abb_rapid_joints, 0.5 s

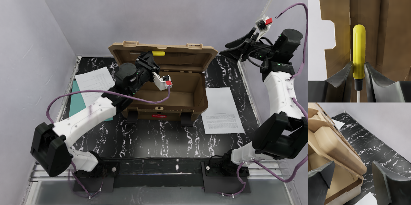R joints -17 89 81 4 -73 4, 413 -271 372, 57 82 -3, 82 -57 -10, 61. L joints -38 81 63 17 -2 91, 389 41 359, 80 -60 -1, -1 0 -100, 18. Camera -121 24 846, 51 1 -86, -1 -100 -2
T_ROB_R: MoveAbsJ [-17.2,89.0,81.1,4.4,-73.4,4.3], vmax, fine, tool0;
T_ROB_R: g_MoveTo 61.0;
T_ROB_L: MoveAbsJ [-37.9,81.3,62.6,17.4,-1.8,90.5], vmax, fine, tool0;
T_ROB_L: g_MoveTo 17.9;

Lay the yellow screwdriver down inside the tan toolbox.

T_ROB_R: MoveAbsJ [-16.5,88.0,80.7,7.1,-70.0,3.4], vmax, fine, tool0;
T_ROB_R: g_MoveTo 60.3;
T_ROB_L: MoveAbsJ [-33.0,89.1,68.7,17.6,2.1,90.7], vmax, fine, tool0;
T_ROB_L: g_MoveTo 0.0;
